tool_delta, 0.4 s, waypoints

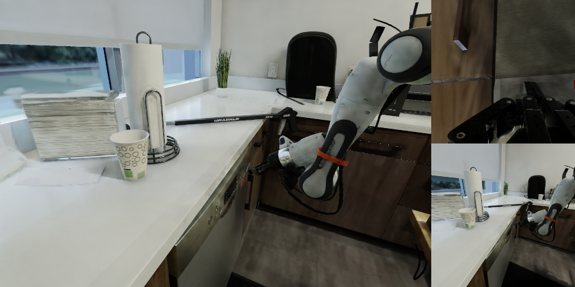R 169 469 777, -60 64 48, -63 0 -78, 0. Camera 309, 1 40 92, 100 -3 0

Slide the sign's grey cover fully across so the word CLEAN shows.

R494549493500500500501
